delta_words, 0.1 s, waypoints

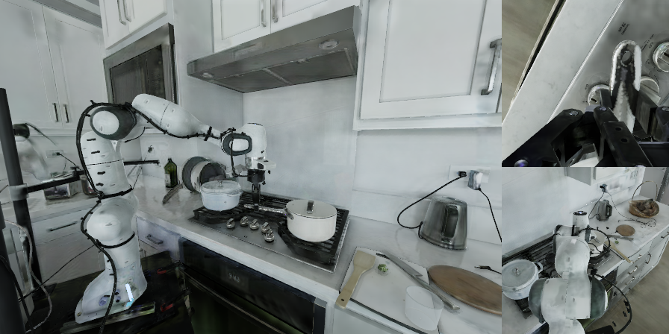R 21 299 759, 0 100 0, 6 0 100, 24. Camera 459, 0 16 99, 100 1 0

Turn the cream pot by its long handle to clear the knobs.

R right 1 near 1 tipaway 0 close 24
